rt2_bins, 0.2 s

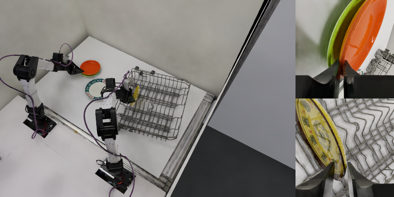R 402 -147 112, 71 -42 -56, -24 -90 36, 20. L 445 351 35, 72 -29 -63, 58 -24 78, 6. Camera -151 -598 1257, 45 28 -85, 53 -85 0

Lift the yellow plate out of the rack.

0 128 132 130 129 127 131 228 128 129 128 128 128 128 255
